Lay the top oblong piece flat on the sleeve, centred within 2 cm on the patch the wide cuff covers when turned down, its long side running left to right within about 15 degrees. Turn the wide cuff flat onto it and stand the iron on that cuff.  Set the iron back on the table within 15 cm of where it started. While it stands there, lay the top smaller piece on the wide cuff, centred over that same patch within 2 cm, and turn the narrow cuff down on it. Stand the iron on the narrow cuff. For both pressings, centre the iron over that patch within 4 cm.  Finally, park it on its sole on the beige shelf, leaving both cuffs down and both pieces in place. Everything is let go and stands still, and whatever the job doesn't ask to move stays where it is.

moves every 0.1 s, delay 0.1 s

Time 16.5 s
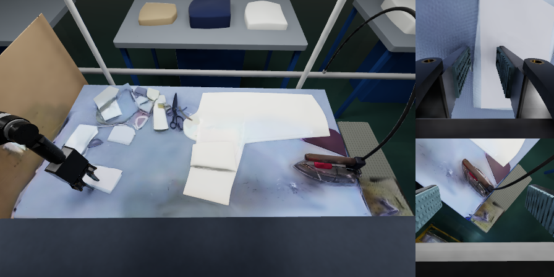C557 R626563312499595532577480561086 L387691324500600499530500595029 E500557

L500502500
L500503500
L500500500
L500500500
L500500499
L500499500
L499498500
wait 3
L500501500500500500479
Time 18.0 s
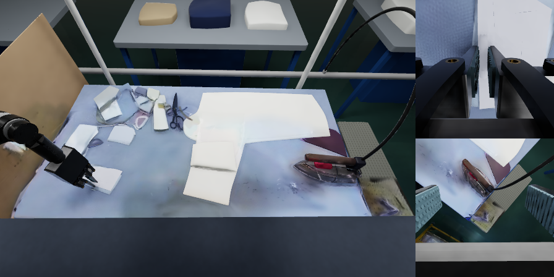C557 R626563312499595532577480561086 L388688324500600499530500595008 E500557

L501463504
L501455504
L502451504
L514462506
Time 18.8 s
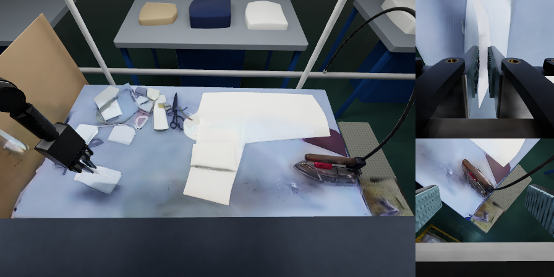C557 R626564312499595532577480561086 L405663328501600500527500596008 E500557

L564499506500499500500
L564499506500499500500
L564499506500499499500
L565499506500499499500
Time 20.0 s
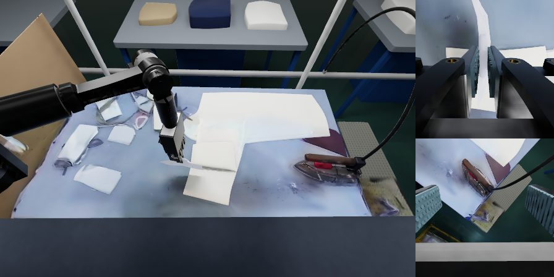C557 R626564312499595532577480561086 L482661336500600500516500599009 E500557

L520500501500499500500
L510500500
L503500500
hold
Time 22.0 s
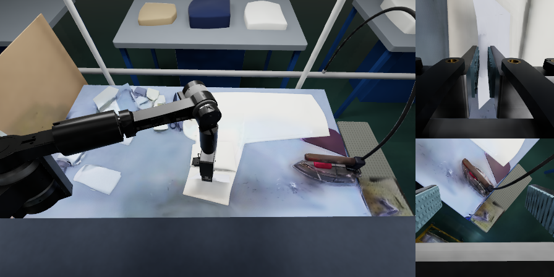C557 R626564312499595532577480561086 L503677318500600500515500599009 E500557

L497535480
L499527488
L499519492
L500508497499500499518
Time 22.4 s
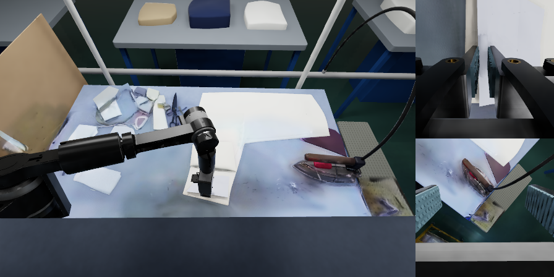C557 R626564312499595532577480561086 L502688313500600500516500599009 E500557

L500500499499500500518
L499499500500500500513
hold
hold
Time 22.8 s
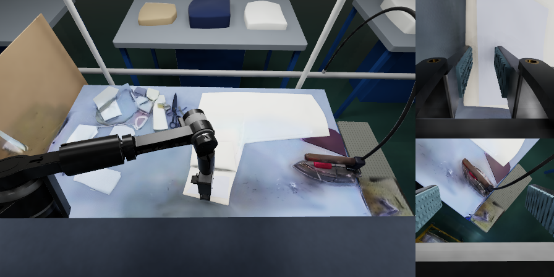C557 R626564312499595532577480561086 L502689312501600499516501599025 E500557

hold
hold
L500493500500500500505
L501485500500500500505
L499477504499499499514
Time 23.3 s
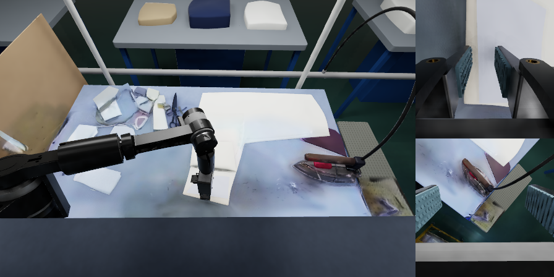C557 R626564312499595532577480561086 L502686312501600499516501599027 E500557

L497471507499497499512
L494480514494486494511
L492490519489477489506
L488495527486471487508
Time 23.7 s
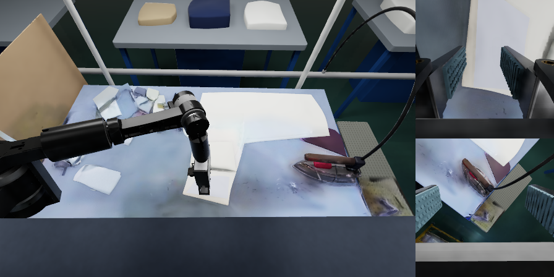C557 R626564312499595532577480561086 L500677317510599491497510599040 E500557

L486497533485467486507
L486498534485466486509
L486497532484467485507
L484498534484467485509
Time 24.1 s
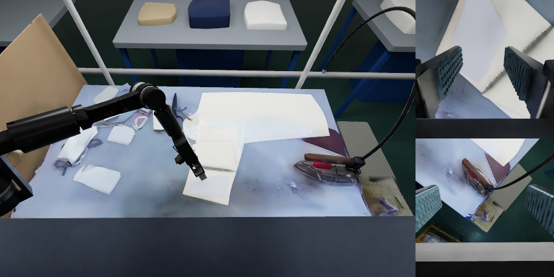C557 R626564312499595532577480561086 L496676330539590480456537582049 E500557

L484498534484466485507
L486497533484467485509
L485498533484467485506
L486498533484467486509
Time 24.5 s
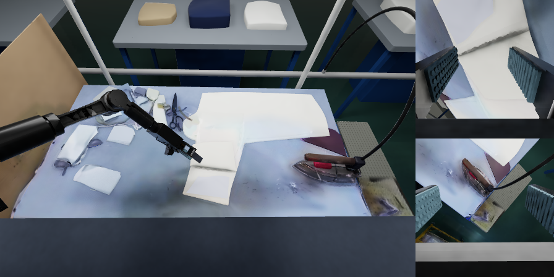C557 R626564312499595532577480561086 L491674345567573487436566540057 E500557

L486498533484467486507
L489500526487472488508
L492504518490477490505
L499514511494487494500
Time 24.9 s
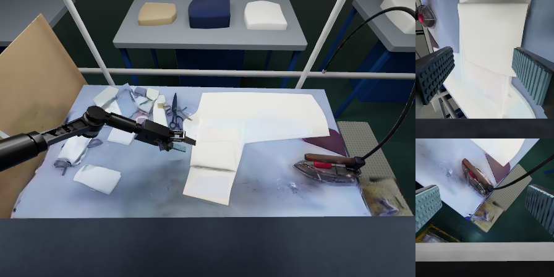C557 R626564312499595532577480561086 L486674357581558506442581498065 E500557

L504523506498496498500
L506521502
L507517499
L504508499
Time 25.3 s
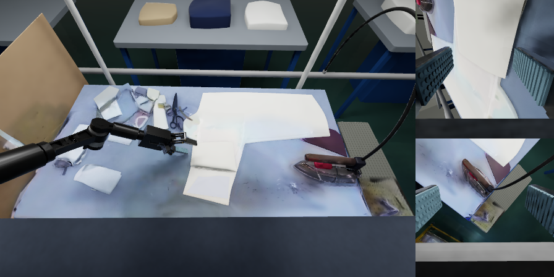C557 R626564312499595532577480561086 L488683358582557508443582494065 E500557

L502501499
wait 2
L499501500
L499502500
L499502500499499500500
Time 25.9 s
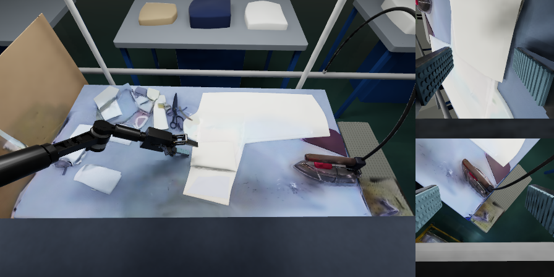C557 R626564312499595532577480561086 L488684358582557508443582494065 E500557

hold
L499501500
L499502500
L500503500
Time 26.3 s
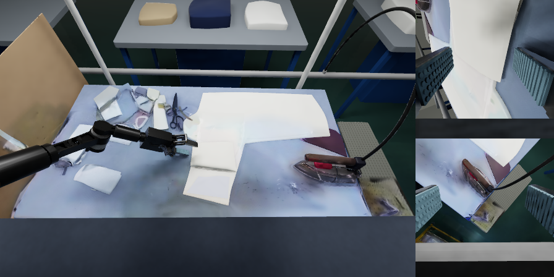C557 R626564312499595532577480561086 L488684358582557508443582493065 E500557

hold
L500501500
L500502499
L500500500
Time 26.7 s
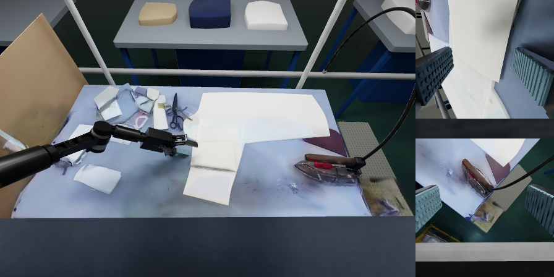C557 R626564312499595532577480561086 L488685358582557509444582493065 E500557

L500500500
L500500499
L499498500
L498499500
hold
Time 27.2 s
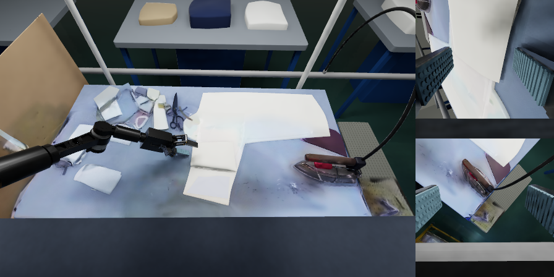C557 R626564312499595532577480561086 L488684358582557508443582493065 E500557

L500501500
L501502500
L501502500
L500500500
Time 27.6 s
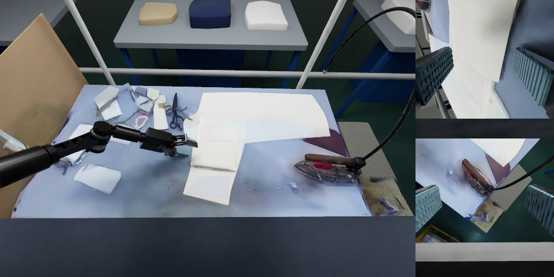C557 R626564312499595532577480561086 L488684358582557508444582493065 E500557

hold
hold
L499499500
L499498500
hold
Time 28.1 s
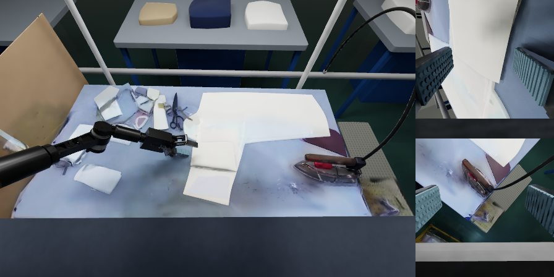C557 R626564312499595532577480561086 L488684358582557508444582493065 E500557

hold
L501498500
L503495500
L510496499
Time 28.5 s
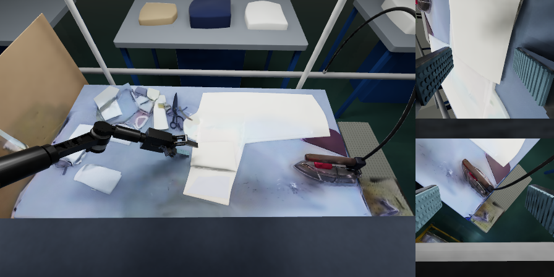C557 R626564312499595532577480561086 L489683358582557508444582493065 E500557

L515499498
L513499498502501500500
L511498497503502500500
L505495497509507501500
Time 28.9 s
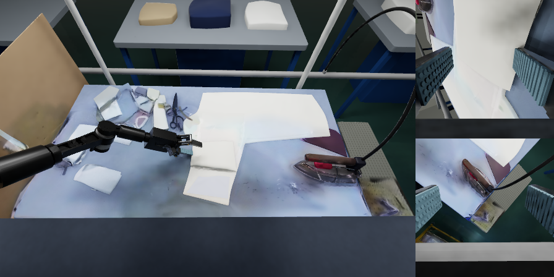C557 R626564312499595532577480561086 L494683357582557509443582495065 E500557

L500492497515511502500
L497489494523516503492
L495486492529520503492
L495485490530521503488
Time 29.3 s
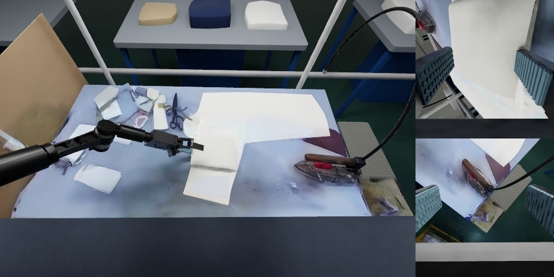C557 R626564312499595532577480561086 L494678354582557508445574537056 E500557

L495486489531522503500
R500505502499504501500 L494486488531522503491
R500510505498508501500 L494486487532522504494
R501522510495517502500 L493489485531521504491
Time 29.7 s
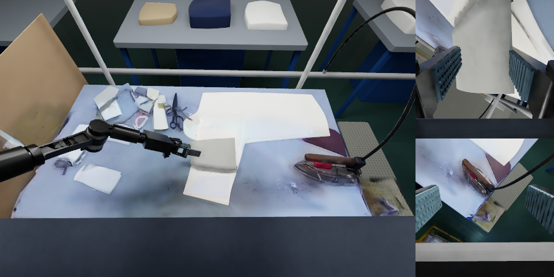C557 R626565313500595531581482556086 L492672349582557508464541584044 E500557

R501533514493525504500 L492491484529520503495
R501543518492531505500 L492493483529521503493
R501548521491536505500 L491496483531521504500
R501550520490536506500 L493499485530521503500
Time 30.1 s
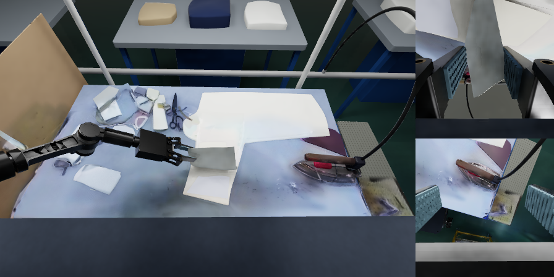C557 R626582321505598519599493513086 L489668342582557508495493600036 E500557

R500551519490536506500 L494500486528520503500
R500552517489537506500 L497502486526518503508
R500552515489536506500 L498504486525517503508
R501552513494536504495 L498512483523516503516
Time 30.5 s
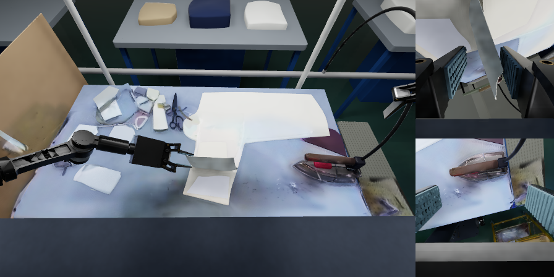C557 R626604329501600502590500457086 L487669336582557508524453585041 E500557

R501551511498537501495 L499519479521515502512
R500551509500538500492 L498524482512509501515
R501552508500538500500 L496527488504503501510
R501552506499538500494 L488517495502501500507
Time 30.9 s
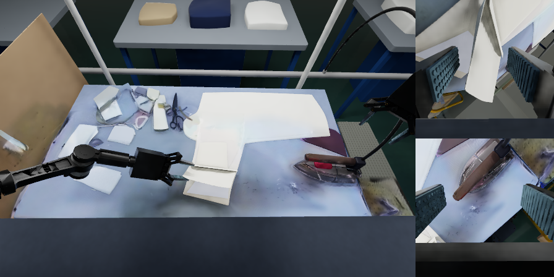C557 R626626334500600501550501413077 L486679328582557508537437569058 E500557

R501552504499538500500 L480506501
R501547503500534500494 L471495504
R501541503500529500500 L467486505
R501528502499519500500 L473489505
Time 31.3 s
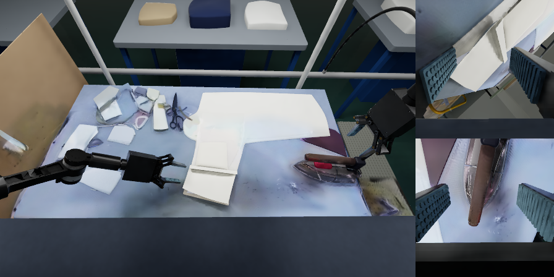C557 R627646336500600500498500400070 L475678330582557508537437569059 E500557

R500517500499511500500 L483493503
R500508500500505500500 L492496502
L498499501
hold
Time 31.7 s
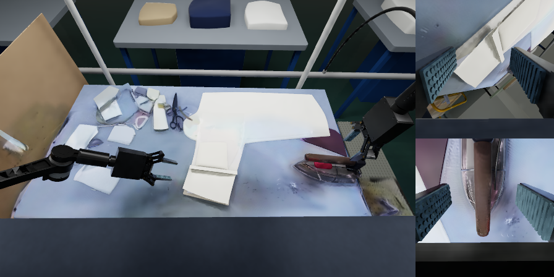C557 R627651336500600500488500401070 L471676331582557508537437569059 E500557

hold
R500507500 L495499503499499503500
R501513501 L490498506498497505500
R502527501500501500493 L479497514497495509500
R503539501500501500493 L470497520495492513500
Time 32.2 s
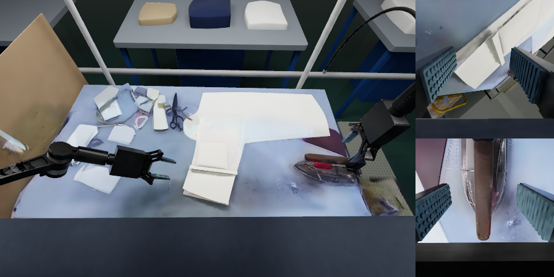C557 R627657337500600500488500401068 L466676333577563509538444573059 E500557

R502538500500500500490 L460495526493489519500
R502534500 L452493532492487522500
R501526499499500500492 L447493535493488524500
R500518499499500500495 L448493534492487524500
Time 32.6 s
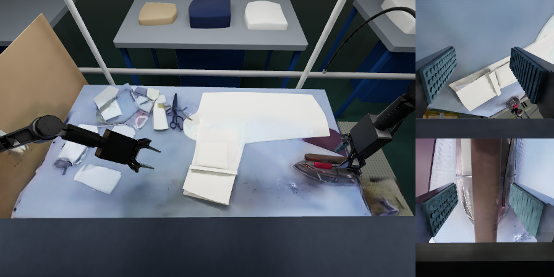C557 R628672337500600500487500401056 L446674345551585512536466587059 E500557

R499509500500500500462 L448492535491487525500
R500502500500500500465 L450492533490487524500
R500500500500500500477 L451493534491487524500
R500500500500500500488 L451497533491486524500
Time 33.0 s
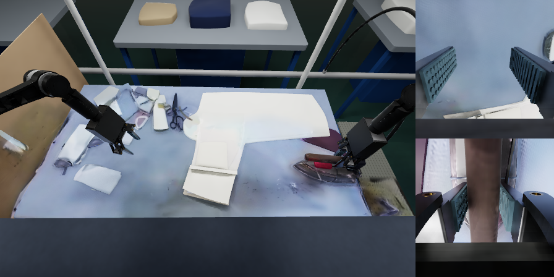C557 R628674336500600499487499401030 L423672360514599505523492597059 E500557

R500500500500500500488 L455508531494492514500
R500500501500500500488 L457517530498499505500
L462521525
L466522521
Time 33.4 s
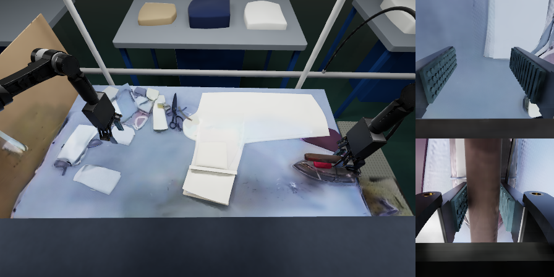C557 R628674337499600500488500401030 L403677373500600500517500599059 E500557

L480515514
L489509509
L496504503
hold
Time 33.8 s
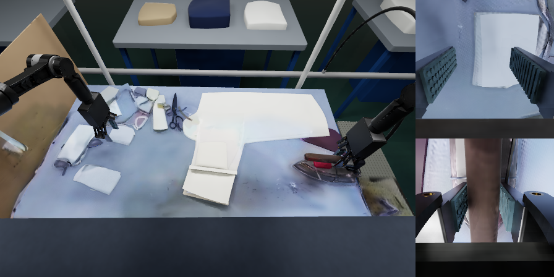C557 R628674337499600500488500401030 L397682377500600500516500599059 E500557

hold
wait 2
R500495500
R500490500
R500480499
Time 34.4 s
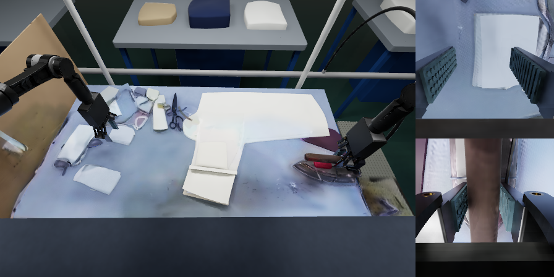C557 R629673336500600499488499401030 L397682377500600500517500599059 E500557

R500470500
R493468500
R486470500
R473481498
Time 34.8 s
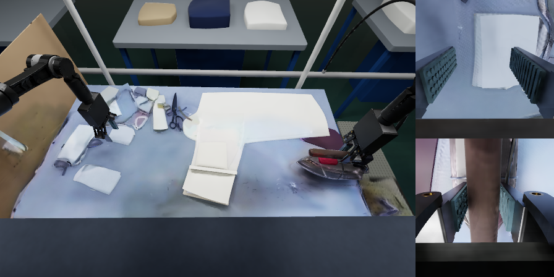C557 R626660336500600499487499401030 L397682377500600500517500599059 E500557

R463491497499499500490
R451496494
R443498494499499500490
R439499493498499501490
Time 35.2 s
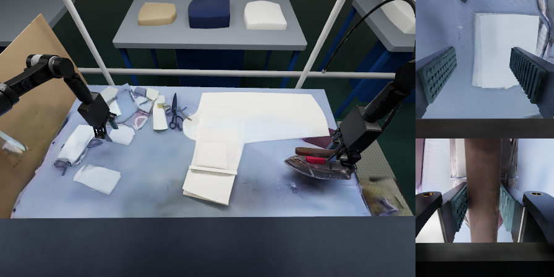C557 R606658334500600497487497401030 L397682377500600500517500599059 E500557

R437500493
R437500492498499500490
R437499492
R435499492498498500490
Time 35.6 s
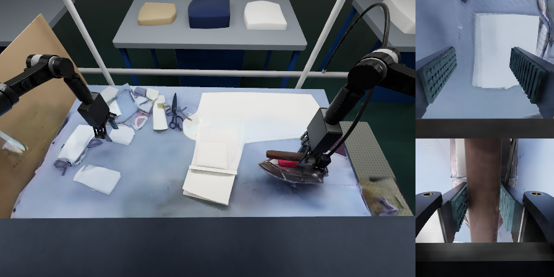C557 R579658331500600495487495401030 L397682377500600500517500599059 E500557

R436500492
R435500492498498501490
R436499492
R436499491498499500490
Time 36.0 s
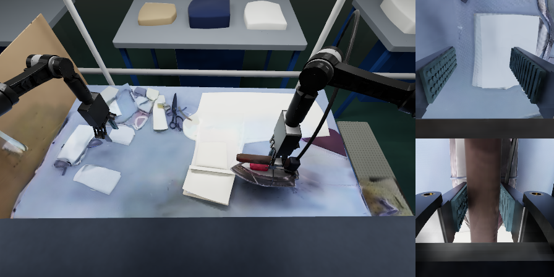C557 R553658328499600492487492401030 L397682377500600500517500599059 E500557

R436499490
R436499491498499501490
R435499491
R442500491
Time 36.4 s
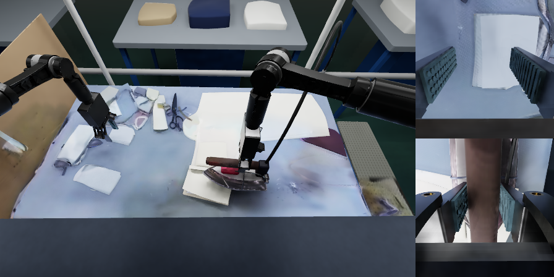C557 R526658325499599490487490401030 L397682377500600500517500599059 E500557

R449500492498499500490
R459504493
R470508495
R484518496
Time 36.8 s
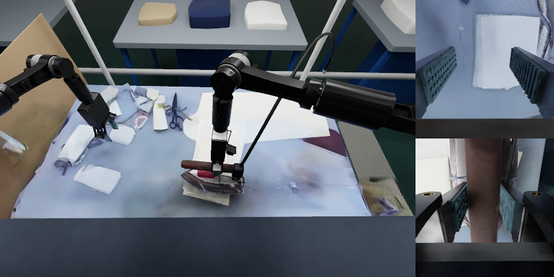C557 R508660323499599488488488401030 L397682377500600500517500599059 E500557

R494526498
R499523498
R499517499
R499512499
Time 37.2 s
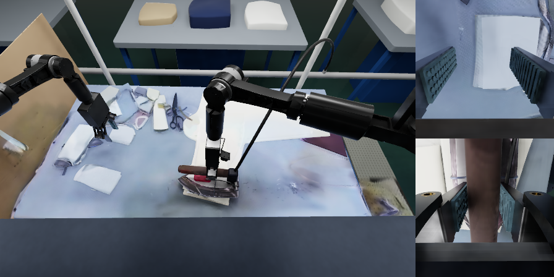C557 R507670323499599488488488401030 L397682377500600500517500599059 E500557

R500510499
R500505499499500500517
R499500500500500500517
R499500499500500500515
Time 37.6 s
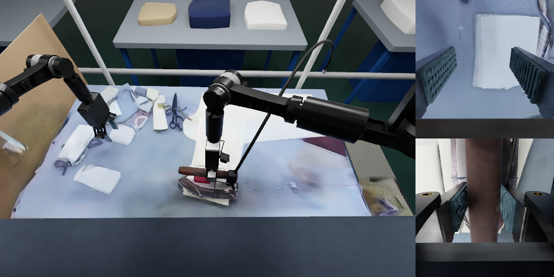C557 R507672323499599488488488401042 L397682377500600500517500599059 E500557

R500499500500500500505
hold
hold
hold
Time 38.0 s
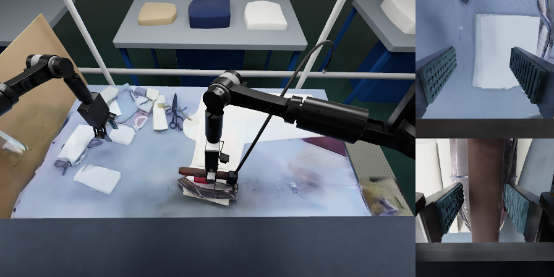C557 R507672323499599488489488401045 L397682377500600500517500599059 E500557

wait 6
R500500500500500500472
R500500500500500500472
R500500499500500500481
R500500500500500500488
